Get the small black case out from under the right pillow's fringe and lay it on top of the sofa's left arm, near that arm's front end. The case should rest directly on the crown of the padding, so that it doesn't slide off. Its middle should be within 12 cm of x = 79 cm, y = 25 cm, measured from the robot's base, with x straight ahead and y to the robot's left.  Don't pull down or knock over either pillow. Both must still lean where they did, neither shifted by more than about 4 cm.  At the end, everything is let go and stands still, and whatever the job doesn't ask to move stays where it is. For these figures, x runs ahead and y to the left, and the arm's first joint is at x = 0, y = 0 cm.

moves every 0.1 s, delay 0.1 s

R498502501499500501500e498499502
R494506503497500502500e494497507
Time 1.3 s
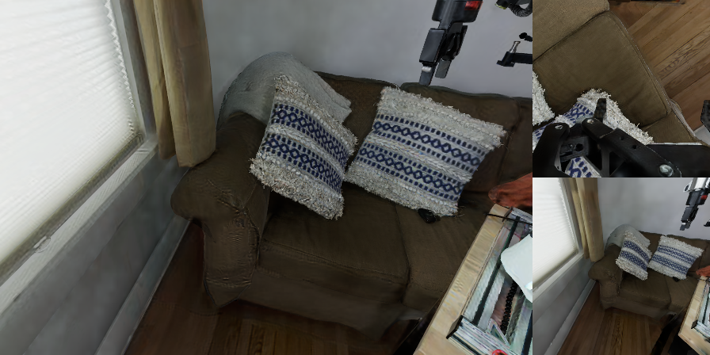C537 R593545400506600493427500432084e670460317

R486513507493500505500e487494516
R477521514489500510500e478491528
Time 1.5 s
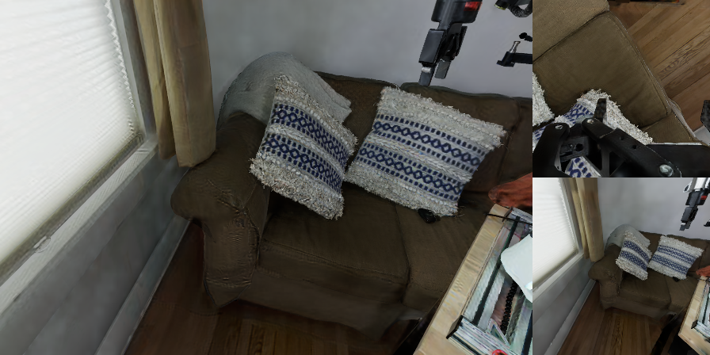C537 R592546400506600493427499432084e670460318

R470530523486500514500e468488540
R467538534484502516500e459488553
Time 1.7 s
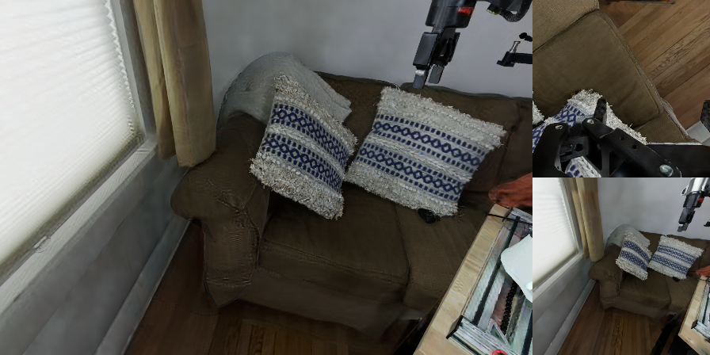C537 R589549400501599488427492432084e668459321

R466547546483504518500e451490565
R467556558484507520500e445495576
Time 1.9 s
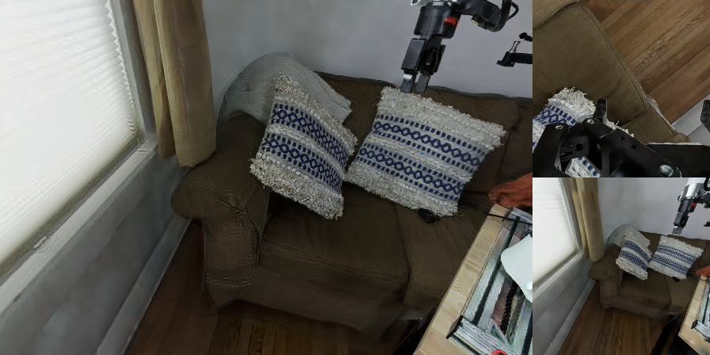C537 R584555404492598480427481434084e663458327

R473567571486510520500e441502585
R485580582489514519500e440512592
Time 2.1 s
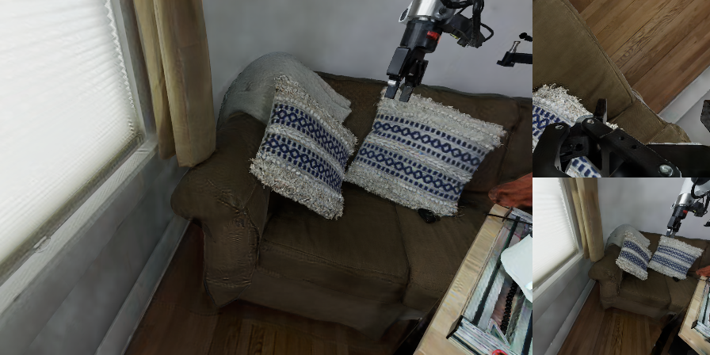C537 R580563411481594473427468439084e656457336

R500593591493517517500e441523597
R519606596497520513500e444534600
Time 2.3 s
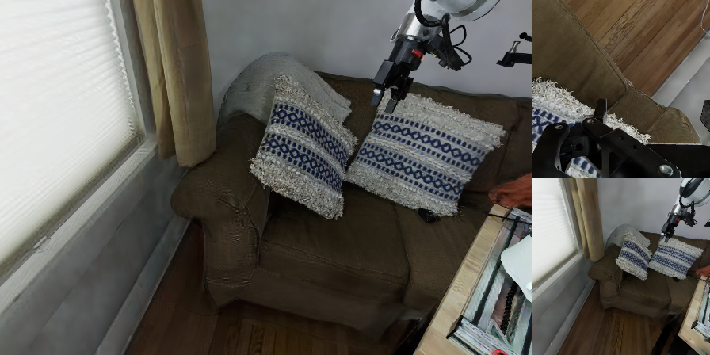C537 R578571418472591470427459445084e650457345

R518580571499514507500e460530573
R534587570502516504500e464538572
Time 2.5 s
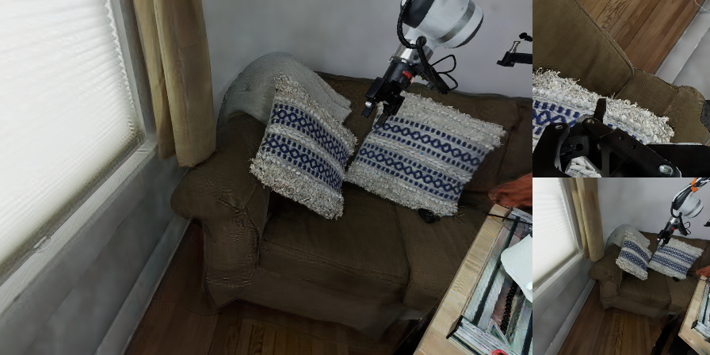C537 R581589434460587471424451456084e641461361

R551595570506518501500e467546571
R578612572509521497500e469558576
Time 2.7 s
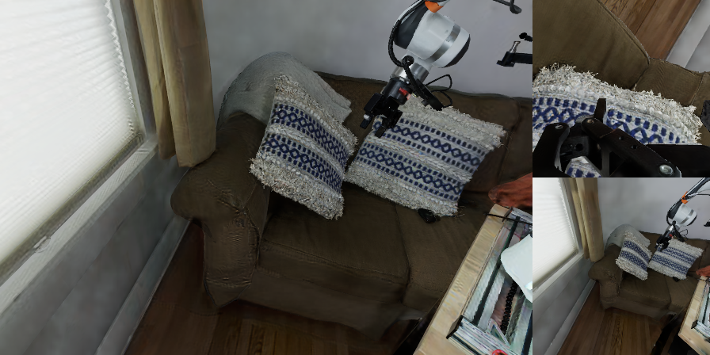C537 R586601443457587475422450463084e636467371

R566588553506515496500e477548559
R583595544506514491500e480556560
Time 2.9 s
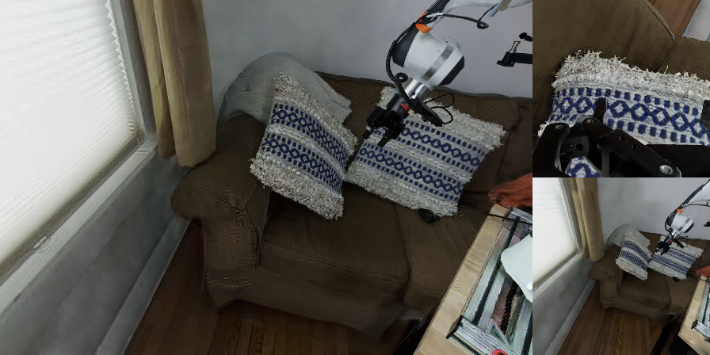C537 R597616452455588484417452470084e632473380

R597597538508515487500e483563557
R575573529507511490500e488549541
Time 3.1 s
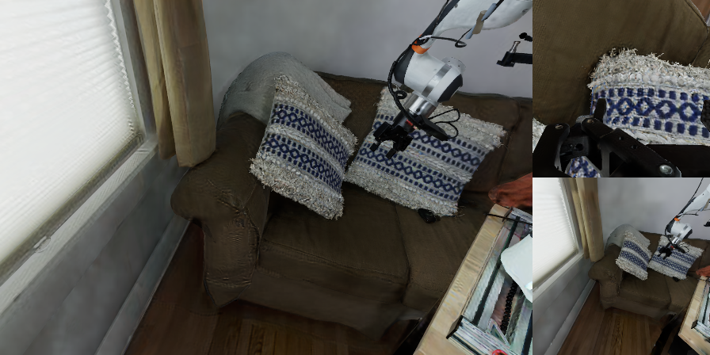C537 R610630457458590489413457476084e629481389

R592579519507510486500e490557543
R605579512507510483500e493562541
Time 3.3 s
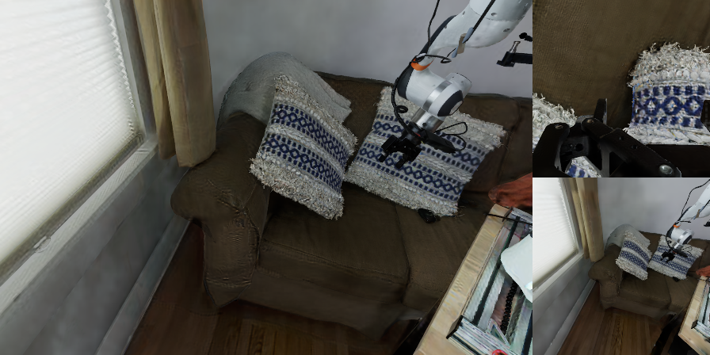C537 R624642460463593494409463481084e628488395

R622580503507510479500e496568540
R592560500505506484500e498554530
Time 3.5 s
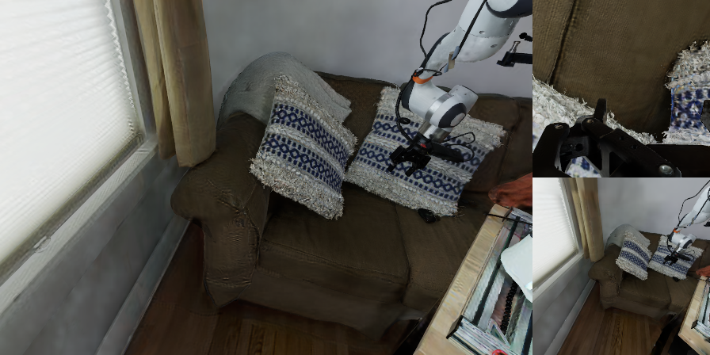C537 R639652461471596499405471485084e627496400

R590554494503505483500e500554526
R585545492503504483500e501550521
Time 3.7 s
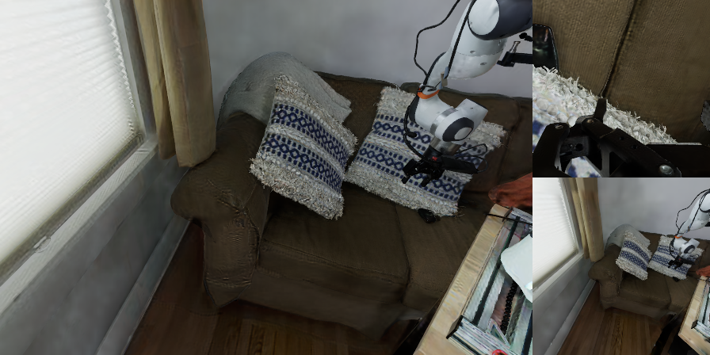C537 R655662459480598501403480489084e626504405

R584539489503503483500e502548518
R574533488503502485500e503542515
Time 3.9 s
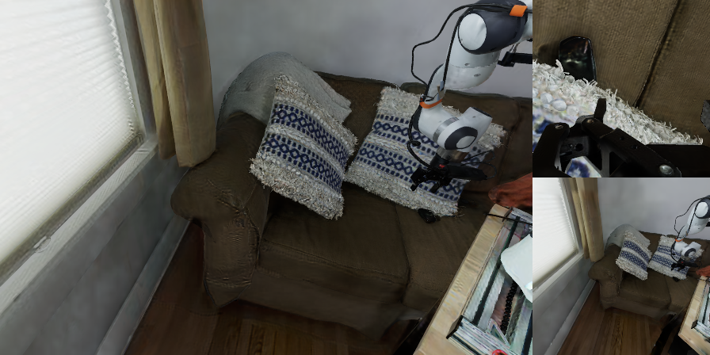C537 R667668457488599503401489492084e626511408

R554524492502501489500e504532511
R531514499502500493500e503520507
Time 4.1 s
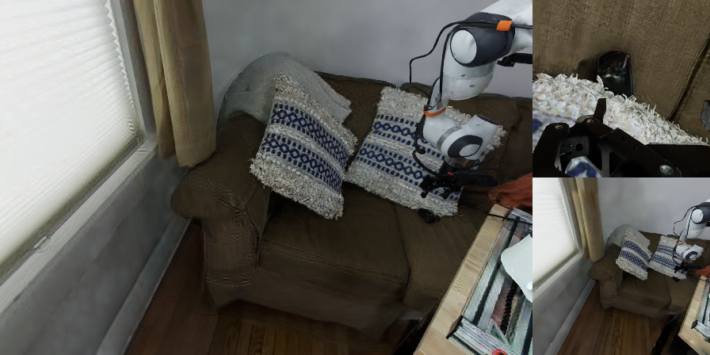C537 R677673454495600503400496493084e626516410

R515506504502499496500
R507501507502499498500
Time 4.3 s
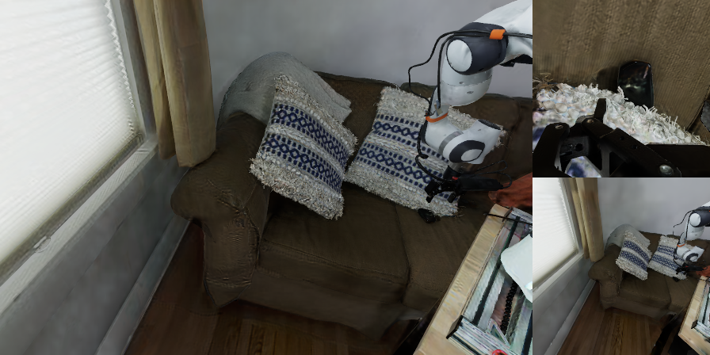C537 R682675453499600503400499494084e627519411

R505499507
R505499505
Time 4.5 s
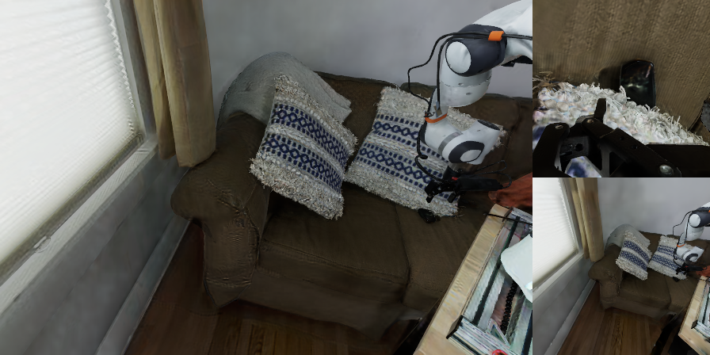C537 R682676453499600503400499493084e627520411

R505499504
R504500503
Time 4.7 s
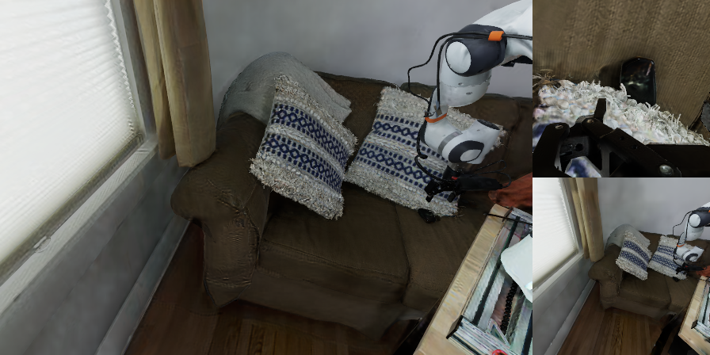C537 R682675454499600503400499493084e627520411

R503500502
R502500501
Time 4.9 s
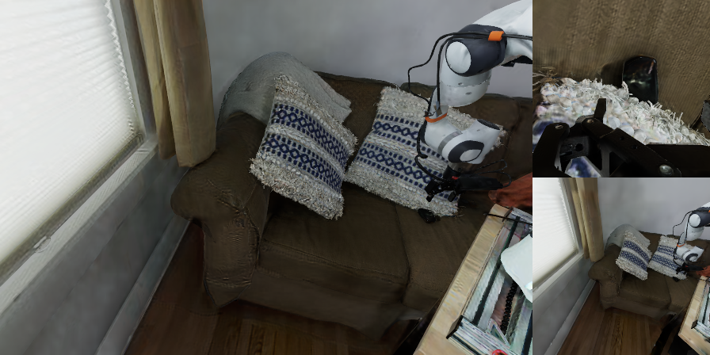C537 R683675454500600504400500493084e627520411

hold
hold
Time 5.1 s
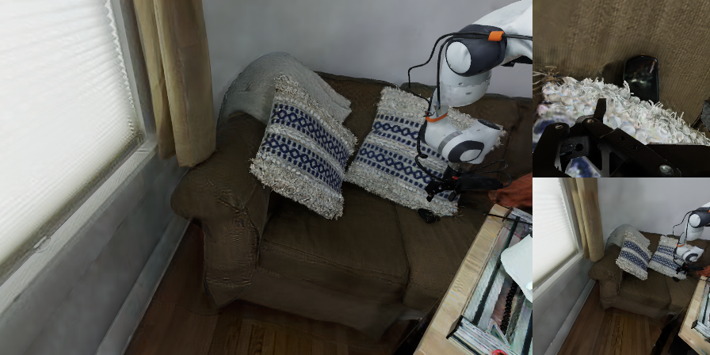C537 R683675454500600504400501493084e627520411

hold
hold
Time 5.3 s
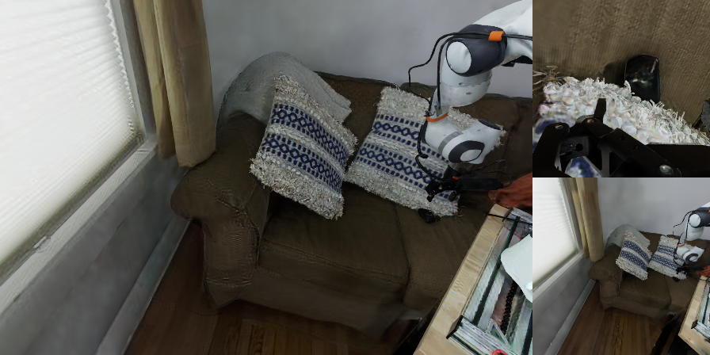C537 R683675454500600505400501493084e627520411

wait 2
R499509499
R499517498
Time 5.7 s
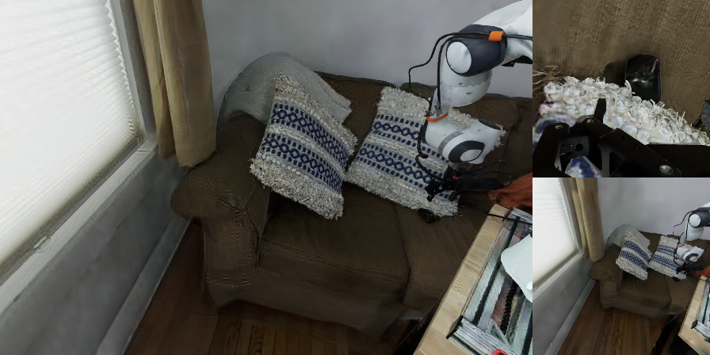C537 R683675455500600505400501493084e627520411

R499529498
R500536497
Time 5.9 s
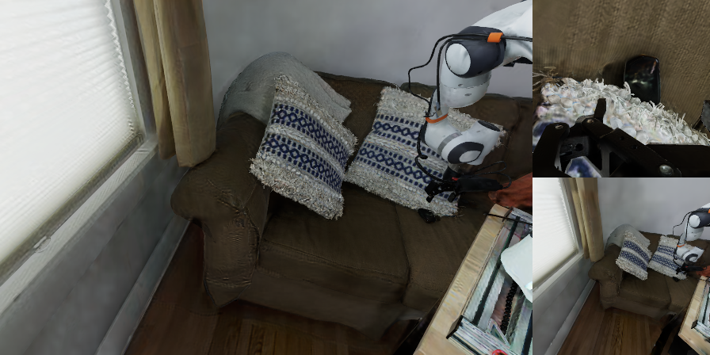C537 R683677454500600505400500493084e627522412

R502533498500501500500
R503530500
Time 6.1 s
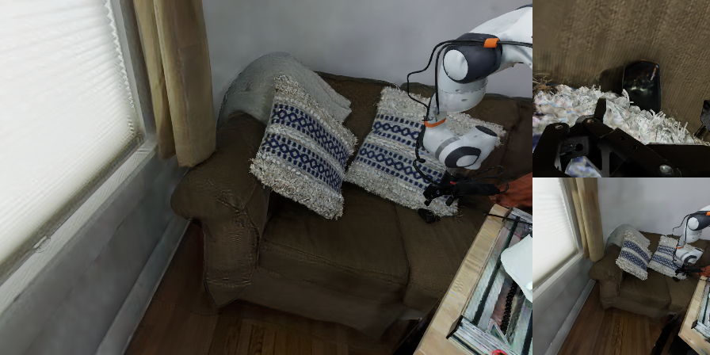C537 R683682453499600504400500493084e628525413

R502526501
R501522503
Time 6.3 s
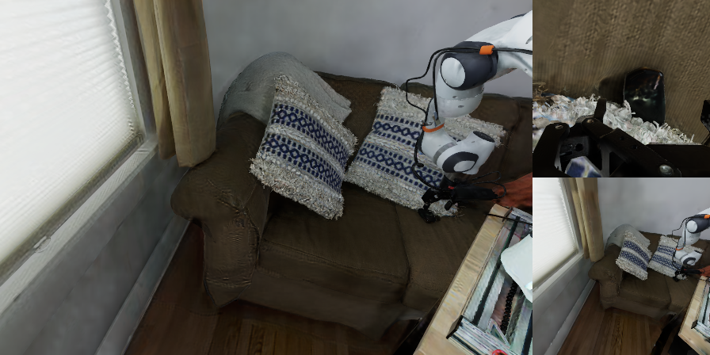C537 R683686453499600504400500494084e629529413

R501518503
R501515503
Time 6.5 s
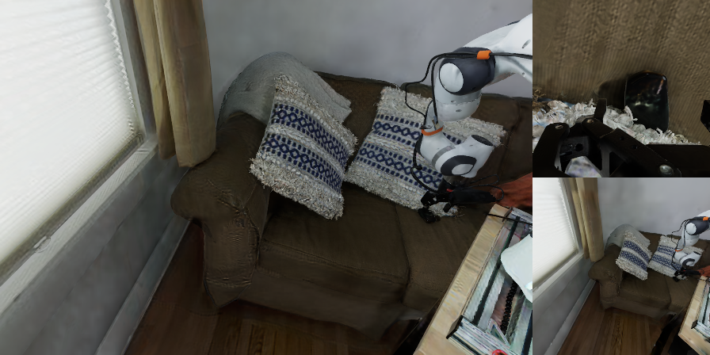C537 R683689453499600504400500494084e629532414

R501513502
R500512502
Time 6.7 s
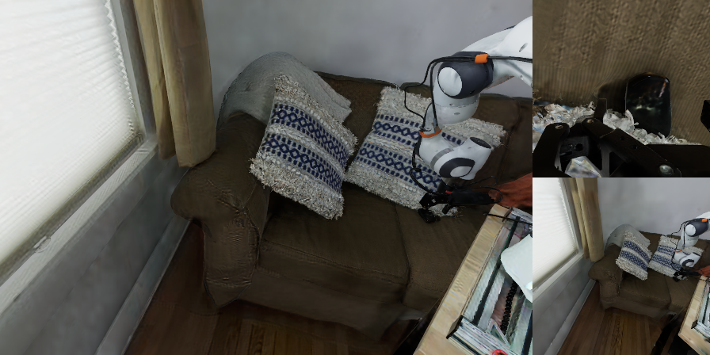C537 R683691453499600504400500494084e629534414

R500511501
R500511501
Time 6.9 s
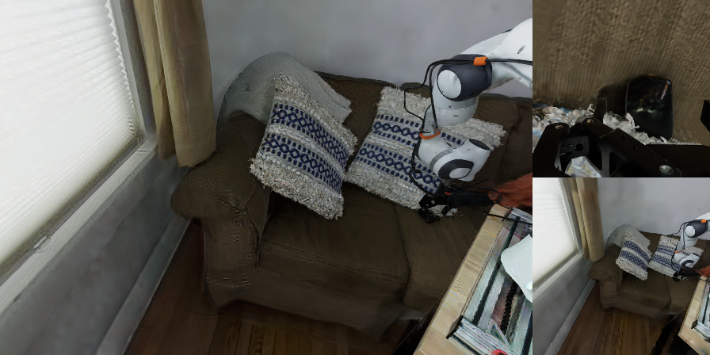C537 R683693453499600504400500494084e630535414

R500510501
R501507501
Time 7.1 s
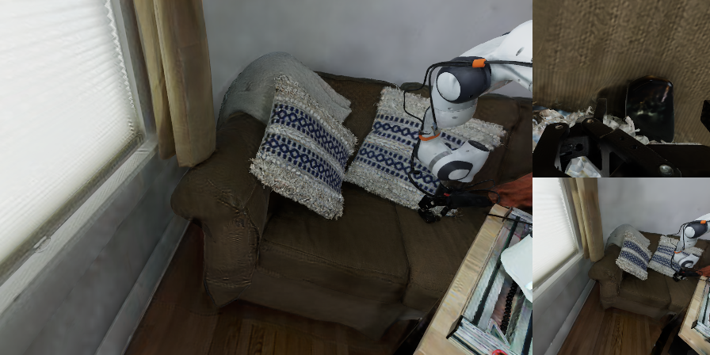C537 R683694453499600504400500494084e630537414

R501505501
R500502501
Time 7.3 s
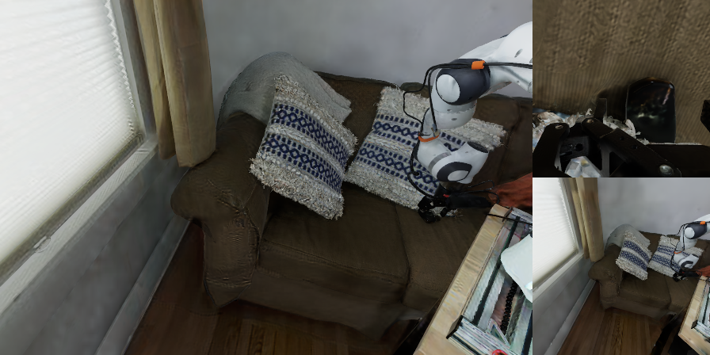C537 R683695453499600504400500494084e630538414

hold
hold
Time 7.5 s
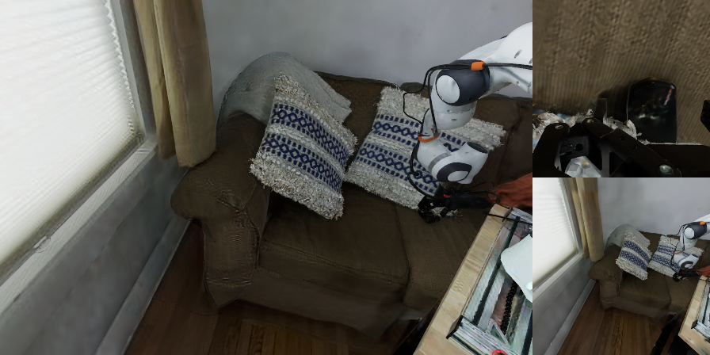C537 R683696453500600504400500494084e630538414

hold
hold
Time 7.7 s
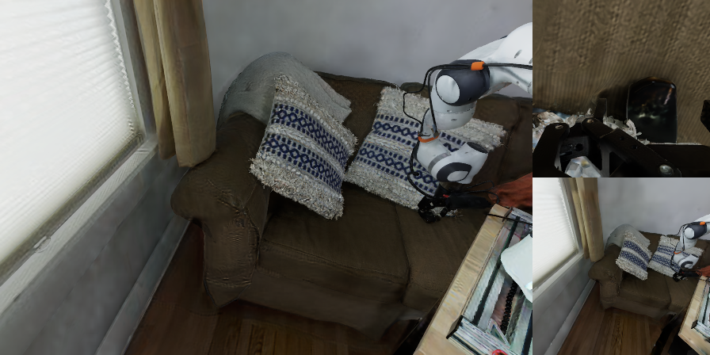C537 R683696453500600505400500494084e630538414

hold
hold
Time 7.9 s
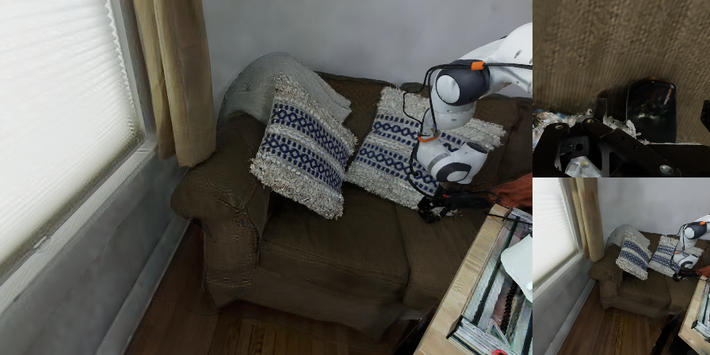C537 R683696453500600505400500494084e630538414

hold
R500501500500500500490
R500502500500500500490
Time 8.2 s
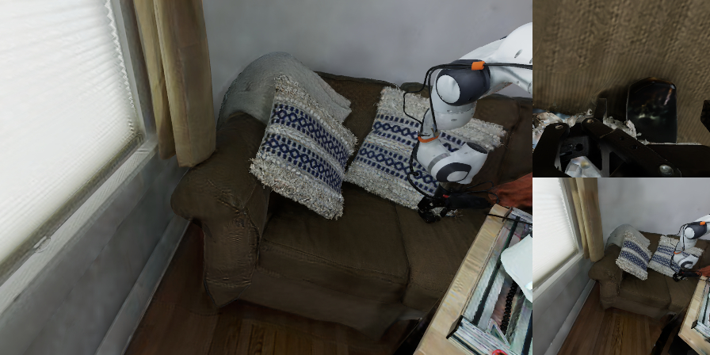C537 R683696453500600505400500494083e630538415

R500502500500500500460
R500502500500500500460
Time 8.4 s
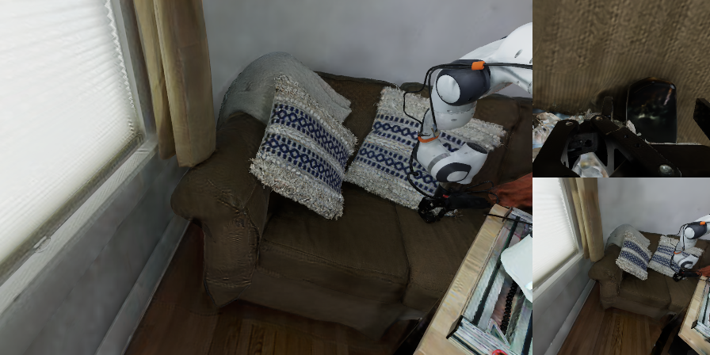C537 R683696453500600505400500494073e631538415

R501502500500500500460
R501502500500500500460
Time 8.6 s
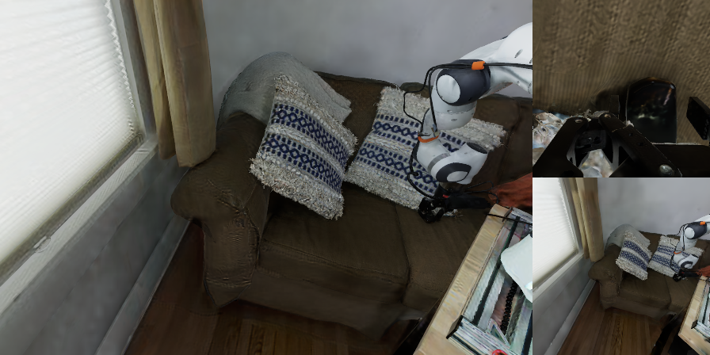C537 R683696454499600505400500494058e631538415

R501502500500500499460
R501501499500500499460
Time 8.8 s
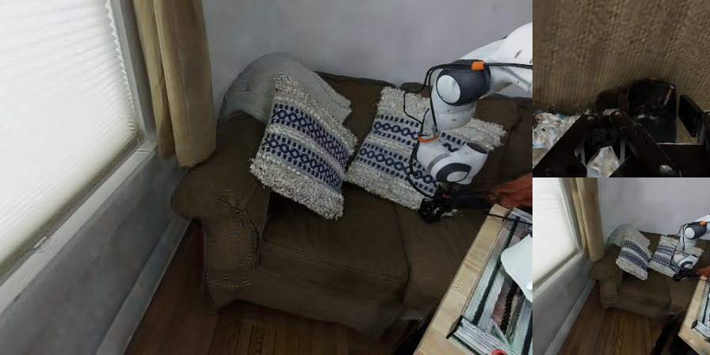C537 R683696454499600505400500494048e631538415

R500501500500500499460
R500501500500500500460
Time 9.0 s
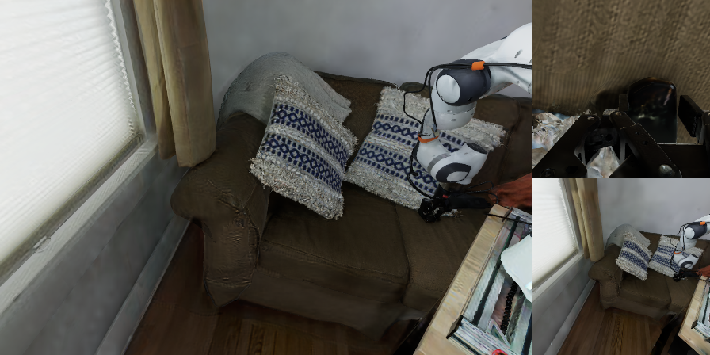C537 R683696454500600505400500494048e631538415

R500501500
R500501500
R500501500
R500501500
R498499490
R495496481
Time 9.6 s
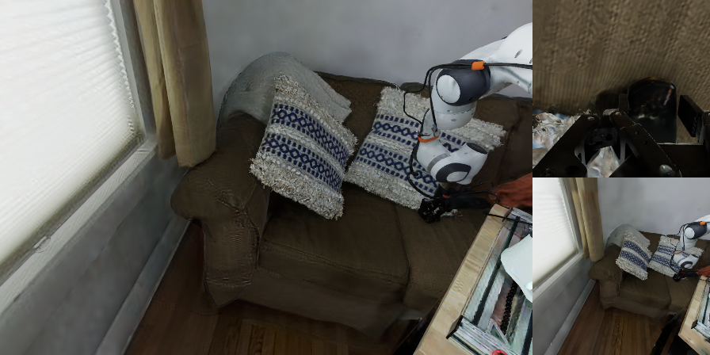C537 R683696454500600505400500494048e631538415

R485488475500499500490
R475480469
